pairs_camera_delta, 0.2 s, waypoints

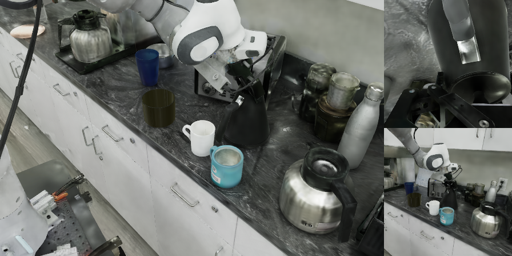R 170 -99 1009, 38 57 73, -44 -58 68, 81. Camera 925, 0 -76 -65

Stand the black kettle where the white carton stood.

position x=+7 y=-28 z=-31 rotation rx=+0.0 ry=-0.1 rz=+0.0 grip=-40
